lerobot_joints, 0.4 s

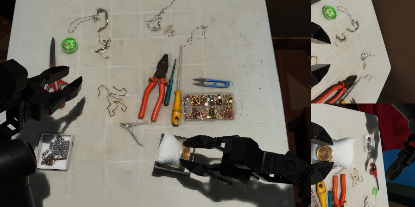R joints 8 -52 23 -148 -26 42 30, 263 -10 137, 19 84 -51, 97 -23 -1, 33. L joints 4 14 17 -134 -21 58 -71, 446 273 144, 67 -50 -55, -59 -81 1, 39. Camera 155 12 877, 29 7 -95, 2 -100 -6
{"right_j1.pos": 8.3, "right_j2.pos": -52.1, "right_j3.pos": 23.0, "right_j4.pos": -148.2, "right_j5.pos": -25.6, "right_j6.pos": 41.9, "right_j7.pos": 29.6, "right_grip.pos": 35, "left_j1.pos": 4.2, "left_j2.pos": 14.4, "left_j3.pos": 17.1, "left_j4.pos": -133.7, "left_j5.pos": -21.3, "left_j6.pos": 57.9, "left_j7.pos": -70.8, "left_grip.pos": 41}

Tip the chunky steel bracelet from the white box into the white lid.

{"right_j1.pos": 15.9, "right_j2.pos": -56.5, "right_j3.pos": 3.1, "right_j4.pos": -154.7, "right_j5.pos": -36.2, "right_j6.pos": 43.6, "right_j7.pos": 32.9, "right_grip.pos": 0, "left_j1.pos": 7.6, "left_j2.pos": 23.2, "left_j3.pos": 13.9, "left_j4.pos": -127.1, "left_j5.pos": -8.5, "left_j6.pos": 39.0, "left_j7.pos": -78.7, "left_grip.pos": 34}
